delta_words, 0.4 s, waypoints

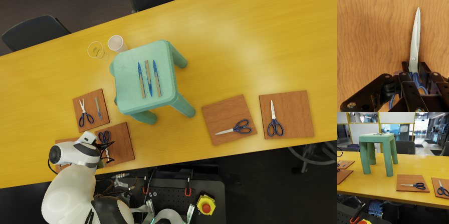R -571 935 -74, 0 100 1, -97 0 -26, 18. Camera 965, -22 97 12, 98 22 0

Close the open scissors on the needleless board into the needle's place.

R left 7 down 5 away 5 ccw 1 close 17
